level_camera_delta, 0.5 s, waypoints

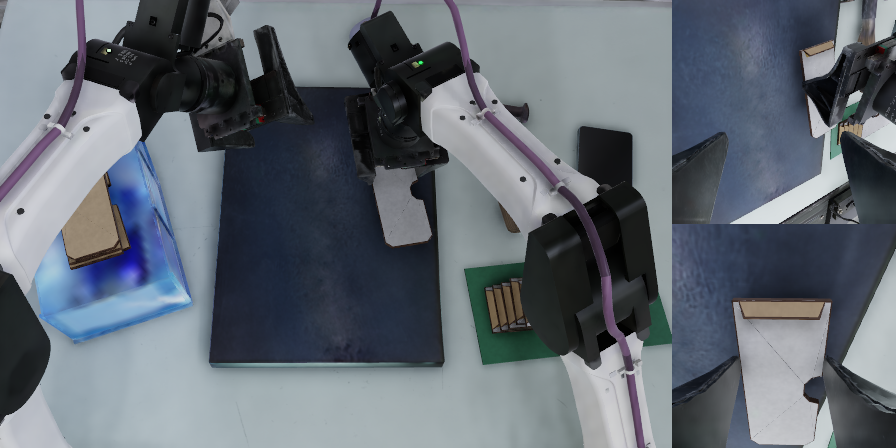R 76 812 423, -6 96 28, 99 1 17, 62. L -73 703 426, 51 76 41, 83 -56 1, 84. Camera 880, 0 92 39, 100 0 0

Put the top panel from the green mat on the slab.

R492508520504521497488 L500500500500500500501
